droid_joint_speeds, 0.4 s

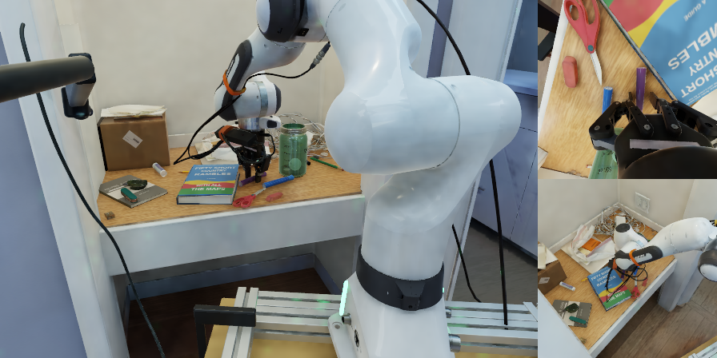R joints 27 51 -2 -85 1 136 61, 642 307 13, 0 0 -100, 59 81 0, 43. Camera -465 144 482, 92 9 -39, 10 -99 0

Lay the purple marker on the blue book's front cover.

[-0.01, 0.00, 0.01, 0.00, -0.01, 0.00, 0.00, 0.52]
